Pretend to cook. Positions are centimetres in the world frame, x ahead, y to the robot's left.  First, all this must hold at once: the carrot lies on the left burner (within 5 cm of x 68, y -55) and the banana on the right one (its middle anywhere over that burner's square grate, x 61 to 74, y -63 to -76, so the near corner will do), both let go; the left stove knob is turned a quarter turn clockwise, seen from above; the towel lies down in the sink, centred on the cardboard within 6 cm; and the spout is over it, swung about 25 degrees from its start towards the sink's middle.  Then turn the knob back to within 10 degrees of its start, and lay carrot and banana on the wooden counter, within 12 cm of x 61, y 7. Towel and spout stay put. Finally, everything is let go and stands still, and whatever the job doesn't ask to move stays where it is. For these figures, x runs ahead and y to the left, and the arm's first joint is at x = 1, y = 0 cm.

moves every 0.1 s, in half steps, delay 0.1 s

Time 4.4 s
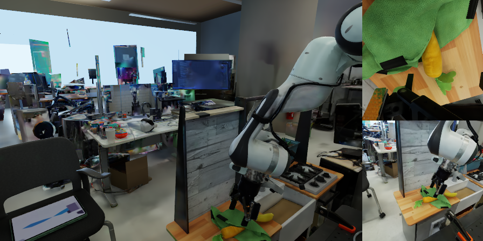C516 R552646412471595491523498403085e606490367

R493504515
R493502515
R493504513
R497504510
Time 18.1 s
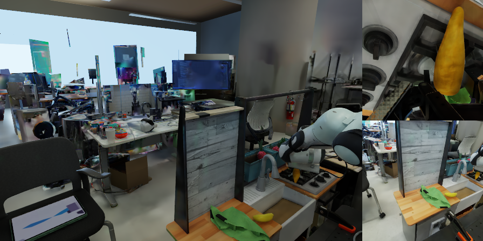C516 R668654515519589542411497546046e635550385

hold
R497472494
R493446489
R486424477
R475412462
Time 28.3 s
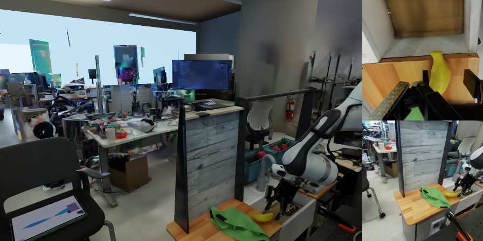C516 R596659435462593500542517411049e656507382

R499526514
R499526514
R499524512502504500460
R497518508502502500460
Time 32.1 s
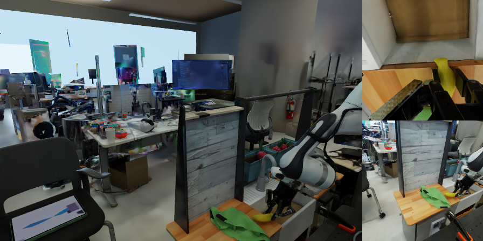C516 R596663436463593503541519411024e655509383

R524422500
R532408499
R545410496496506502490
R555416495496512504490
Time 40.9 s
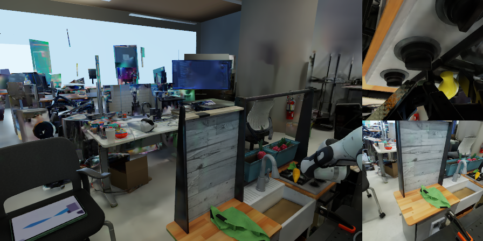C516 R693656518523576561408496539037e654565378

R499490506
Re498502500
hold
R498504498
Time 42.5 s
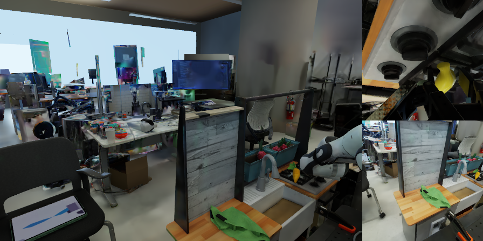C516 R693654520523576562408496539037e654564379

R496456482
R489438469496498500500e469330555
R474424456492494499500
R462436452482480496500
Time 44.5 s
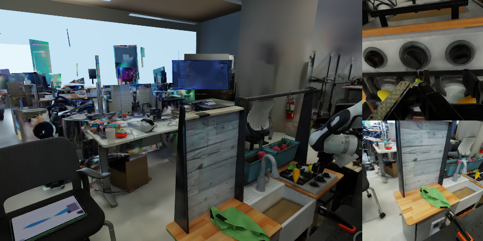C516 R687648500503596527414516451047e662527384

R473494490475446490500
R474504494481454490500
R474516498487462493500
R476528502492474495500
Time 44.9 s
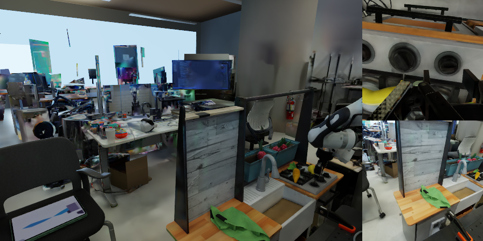C516 R686649496502599515428512432047e662529385

R475532506496482496500
R479528510500488498500
R481520512500490498500
R482508517502492498500
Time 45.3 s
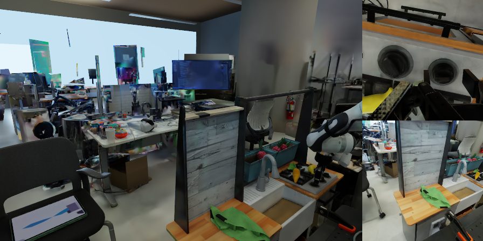C516 R685655494502599513432511427047e662533385

R482504519502492498500
R482504519502492498500
R482506519502492498500
R482506519502492498500
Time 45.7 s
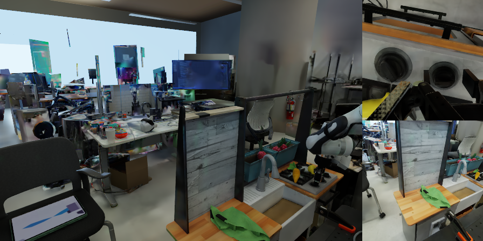C516 R685658494502599513432511427047e661537384

R482500517500492498500
R482496517500492498500
R484490517500494498500
R485488515500494498500
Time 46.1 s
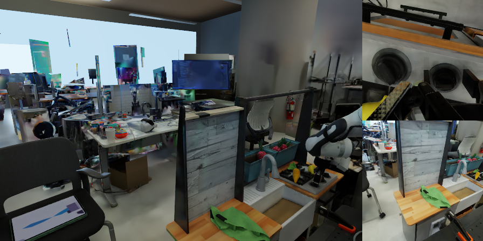C516 R685660495502599513433511427047e661539384

R485488515500494498500
R485488513500494498500
R485490511
R487494507
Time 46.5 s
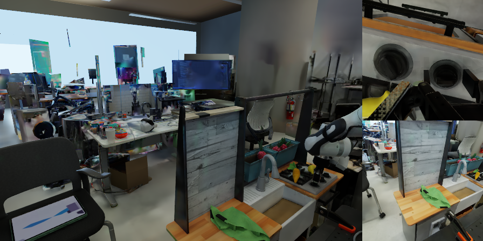C516 R684659496503599513434512426047e661540384

R494498501500498500460
R500500500500500500460
R502500498500500500460
R502500498500500500466
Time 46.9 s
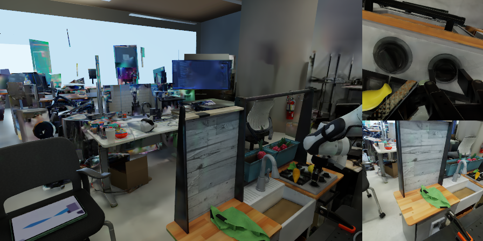C516 R683658497503599513435512425034e660540384

R502500498500500500472
R502500498500500500472
R502500498500500500472
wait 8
R502500498501534506490
R502500498503568510490
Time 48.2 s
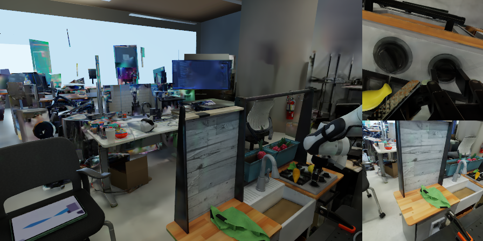C516 R683658497503599513434512426028e660540384

R502500498503606514490
R500500498504630518490
R500502498502644518490
R500502498502650518490
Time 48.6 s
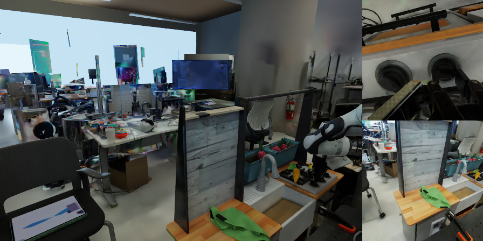C516 R683658497502599514409507459027e660540385

R500502498502646518490
R498502498502642518490
R498502498503618514490
R498502498503596512490
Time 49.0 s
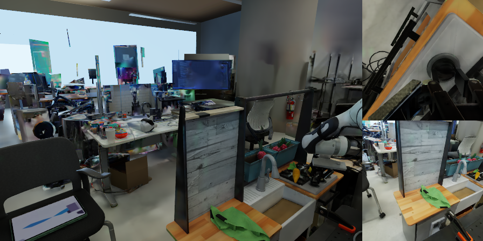C516 R683658497503599513408497539026e656540385

R498502498503566508490
R498502498501546508490
R498502498502528504490
R498502498502518504490
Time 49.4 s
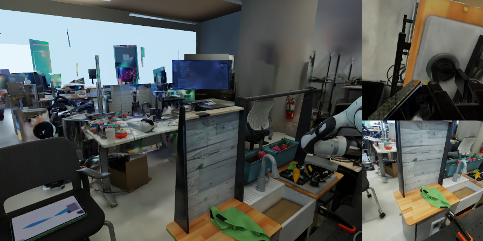C516 R683658497503599513426494566026e655540386

R498502498502512502490
R498502498502508502490
R498502498500508502518
R498502498500506502518
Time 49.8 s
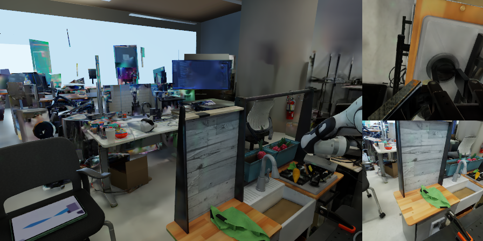C516 R683658497503599513428493569026e655540386

R498502498500506502518
R496502500500506502511
R492500501
R490498503
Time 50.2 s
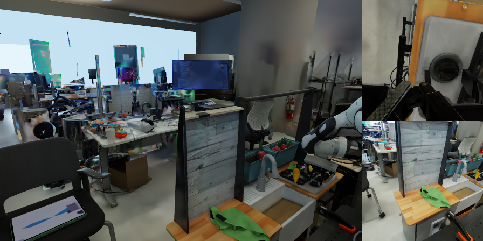C516 R684658496503599513430493571044e655540386

R492498501
R496498500
hold
hold
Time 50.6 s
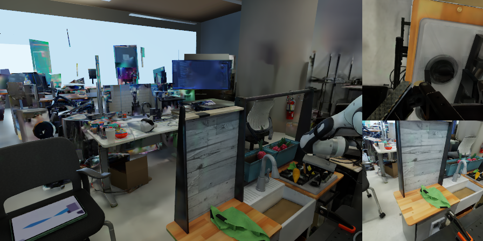C516 R682658497503599513430492571044e653540386

hold
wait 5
R500474498
R498448496
R489426487
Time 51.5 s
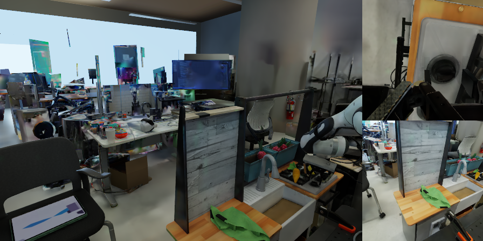C516 R683658496503599513430493571044e653539386

R478410478
R455416462500484500500
R439430444498470498500
R426454431498462498500
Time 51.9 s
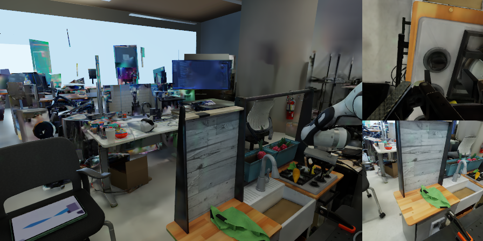C516 R682648496503599513430492571044e652529387

R419472423498460498500
R417482418498458498500
R417484418498458498500
R419482421498458496500
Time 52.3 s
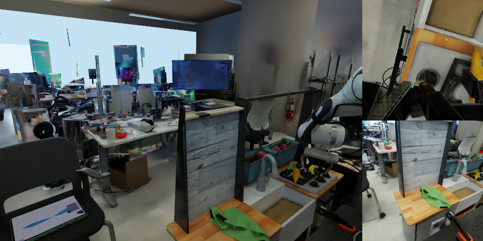C516 R671644487501599512418494557044e647514385

R420478425500456496500
R422476427501456494500
R422476429501456494500
R422476431501456494500
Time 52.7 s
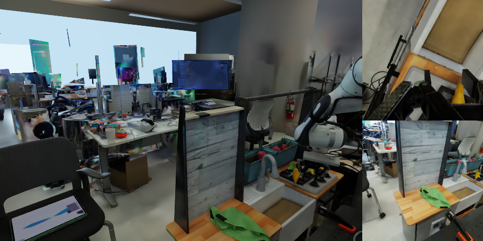C516 R660644477499600510409495542044e644505383

R420478433500456496500
R419480437502458496500
R419482439502458496500
R419484443502458496500
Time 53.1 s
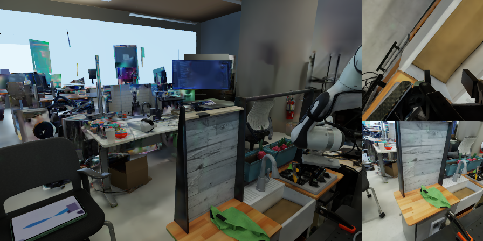C516 R650643469498600508404496527044e641498381

R417484444502460496500
R416486448502460496500
R414486452504460496500
R414488454504462496500
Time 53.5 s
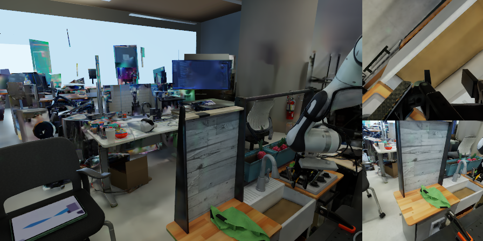C516 R637643460498600506401497510044e636494378

R414488456504462496500
R414490456504458496500
R413490458504452496500
R413490460502450496510
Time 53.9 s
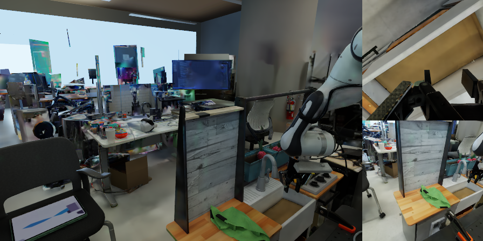C516 R626643453498600505400498496044e632491377

R413492462502448496510
R411492464504448498508
R411494466504450498500
R409494466504450498510
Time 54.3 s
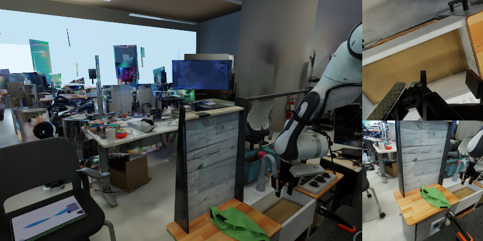C516 R614644447498600503403499475054e628490375

R408496468504450498510
R408496470504452498508
R408498470504452498500
R408500472502452498509
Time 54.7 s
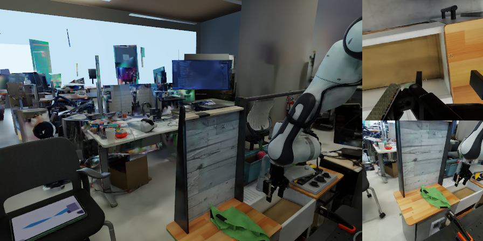C516 R600645440499600501412499453065e622490374

R406502472502452498509
R406504472502454498506
R408508472500456498500
R431508482500464500500
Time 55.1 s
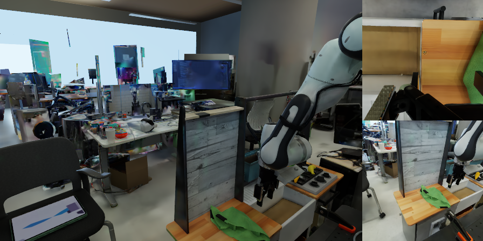C516 R588645436499600501421500439074e617490372

R437510488500468500512
R444510495502470500512
R446510499502472500510
R448510499502474500500
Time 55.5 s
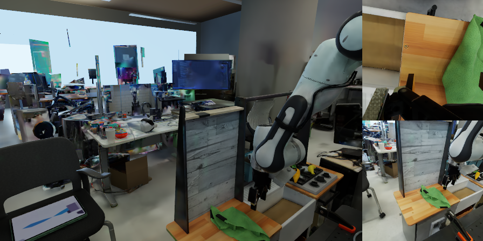C516 R580646431499600500430499429084e614490371

R450510500502476500500
R454508502502478500500
R457508504502480500500
R461506505502482500500
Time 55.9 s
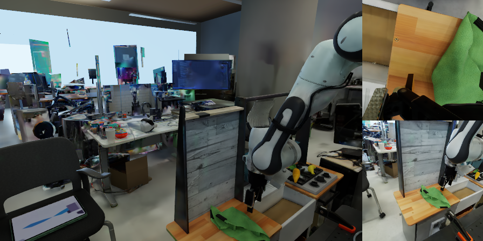C516 R575647429500600499436499423085e612491371

R461506507502482500500
R461508505502482500500
R463506507502482500500
R469506507502484500500
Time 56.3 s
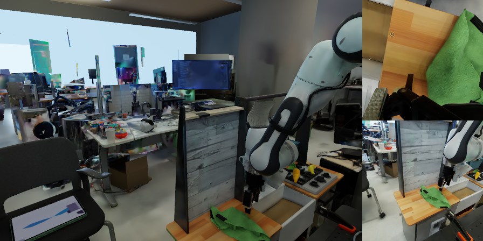C516 R572647429500600499438499421085e611491371

R475506510502488500500
R479504510502488500500
R479504510502490500500
R481504508502492500500
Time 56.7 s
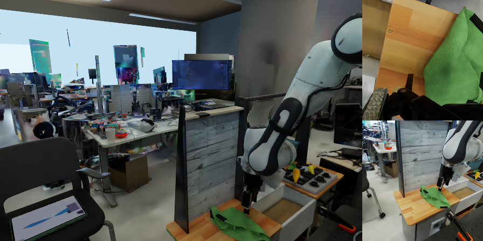C516 R571648429500600499441499419085e610492371

R488504505
R494504503
hold
hold
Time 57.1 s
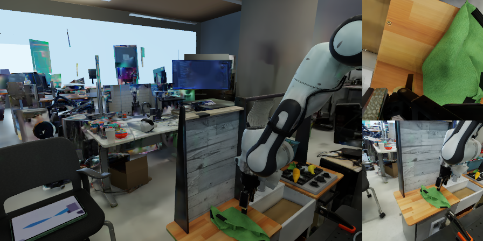C516 R569648429500600500444500417085e609493371

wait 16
R502520498
R504542500500498500500
R504562500
R504574504
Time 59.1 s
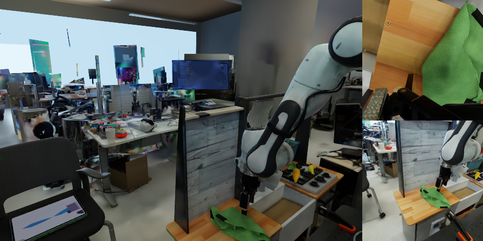C516 R569649429500600499444500417085e609494372

R499564512
R495560516504496502500
R492552517506496503500
R492548519506496503500
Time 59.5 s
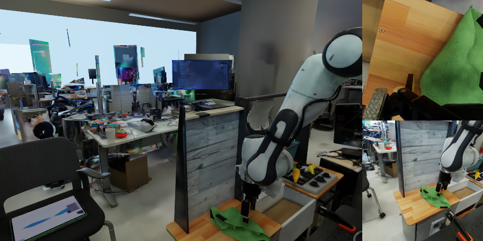C516 R570657427501600497444498417085e608500374

R492544517506498503500
R492534517506498503500
R492532517506498503500
R492530517506498503500
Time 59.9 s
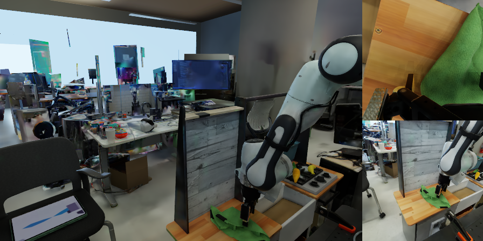C516 R570661428501600497444498417085e608503375

R493532515506498503500
R495536516506498503500
R495534516506498503500
R495528516506498503500
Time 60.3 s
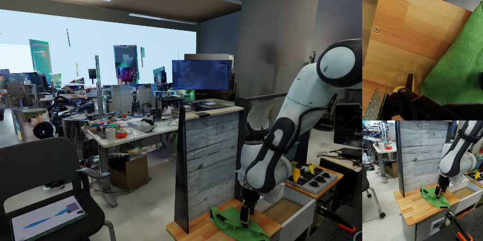C516 R570664428501600498444498417085e607505376

R495522516506498503500
R495518516506498503500
R495514514506498503500
R495514510
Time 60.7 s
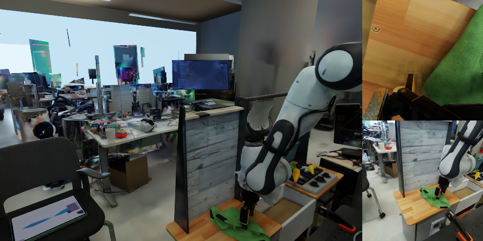C516 R570665428501600498444499417085e607507376

R497510506
R498506504
hold
hold
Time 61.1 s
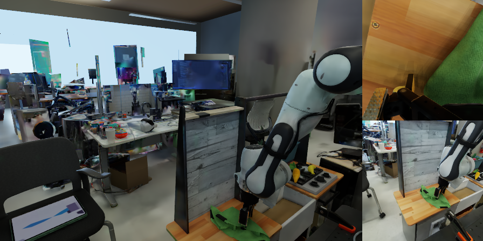C516 R569667430500600500445500417085e606509376

hold
hold
hold
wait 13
R502498498498500500460
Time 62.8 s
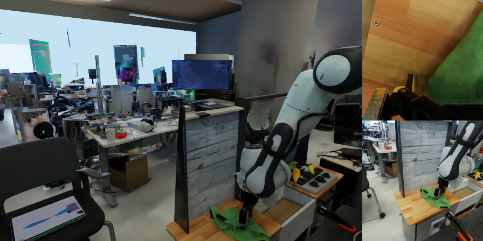C516 R569667430500600500445500417085e606509376

R502502498498500500460
R502502498498500500460
R502502496498500500460
R504506496498500500460
